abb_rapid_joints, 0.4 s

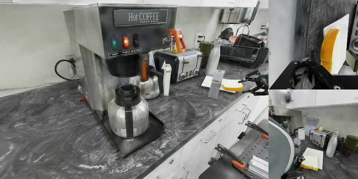R joints 38 -19 -100 -159 80 142 -65, 327 -240 43, 79 25 -56, 54 15 83, 60. Camera 57 638 418, 76 -44 -48, -52 -85 -3
MoveAbsJ [37.8,-18.7,-99.7,-158.9,79.9,142.4,-65.0], vmax, fine, tool0;
g_MoveTo 60.2;

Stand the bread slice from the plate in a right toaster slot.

MoveAbsJ [43.1,-21.8,-101.6,-157.5,83.5,145.4,-66.7], vmax, fine, tool0;
g_MoveTo 60.1;
